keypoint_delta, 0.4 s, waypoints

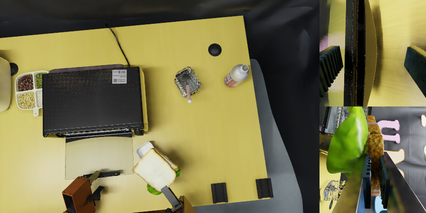R 19 901 -155, -60 -8 80, -8 -98 -16, 7. L -242 1052 -150, 39 76 52, 7 53 -84, 66. Camera 1100, 0 99 14, 100 0 0

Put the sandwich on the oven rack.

R443516483538482522544496525 L471487484500494517500496500
